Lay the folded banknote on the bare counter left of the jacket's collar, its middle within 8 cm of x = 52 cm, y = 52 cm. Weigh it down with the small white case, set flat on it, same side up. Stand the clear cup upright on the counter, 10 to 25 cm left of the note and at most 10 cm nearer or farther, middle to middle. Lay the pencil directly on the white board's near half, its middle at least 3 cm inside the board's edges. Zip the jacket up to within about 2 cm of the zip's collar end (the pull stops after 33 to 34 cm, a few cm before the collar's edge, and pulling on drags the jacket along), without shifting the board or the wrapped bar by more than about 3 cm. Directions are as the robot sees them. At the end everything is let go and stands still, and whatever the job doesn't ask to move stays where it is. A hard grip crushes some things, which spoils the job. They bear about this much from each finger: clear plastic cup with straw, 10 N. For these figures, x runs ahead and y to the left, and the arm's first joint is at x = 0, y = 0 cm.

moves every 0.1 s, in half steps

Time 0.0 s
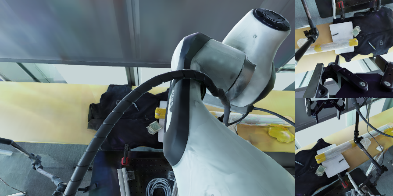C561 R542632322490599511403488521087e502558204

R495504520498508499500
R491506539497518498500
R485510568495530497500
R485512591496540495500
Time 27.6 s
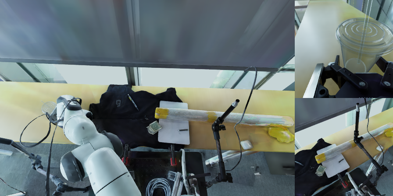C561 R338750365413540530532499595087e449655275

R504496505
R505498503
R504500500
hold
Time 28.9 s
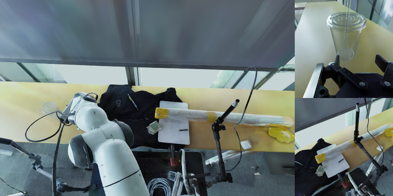C561 R355748366414539533536500593087e460641284

R590432447494490478500
R565442450495490481500
R583436451495488474500
R603432452492486467500
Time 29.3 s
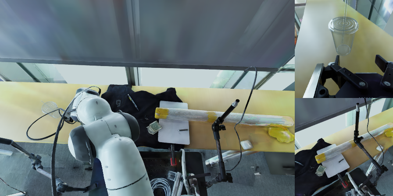C561 R366741364416546531534498594087e466626286

R614436456490486466500
R619436461490488466500
R614442461491490469500
R585460460493492477500
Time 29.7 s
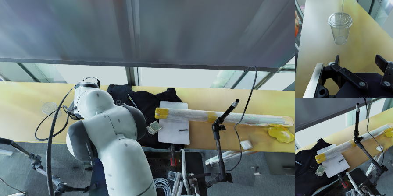C561 R381733363422557526530497595087e471612284

R581470458491492476500
R587476459492492474500
R599478463492492470500
R577476469494494475500
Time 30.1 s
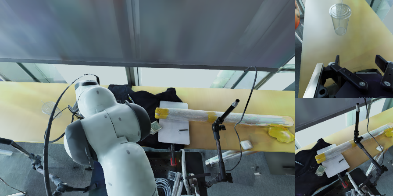C561 R393731361428565523527496596087e474603281

R580476471494494475500
R585480471494492475500
R596484471493492473500
R576484473494494478500
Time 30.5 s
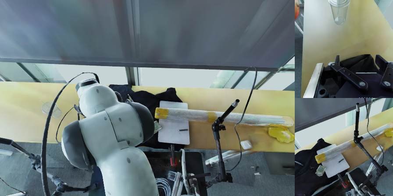C561 R405730360434573520524496597087e476598279

R577484472494494478500
R580486471493494477500
R592488471492492474500
R569486474493494480500
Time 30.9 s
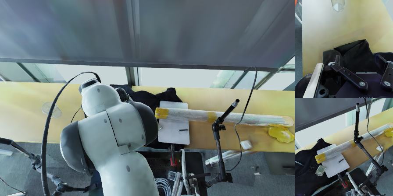C561 R418730360441579517523496597087e478593277

R569484471495492481500
R571484470494492478500
R584486469494490475500
R563484472495492481500
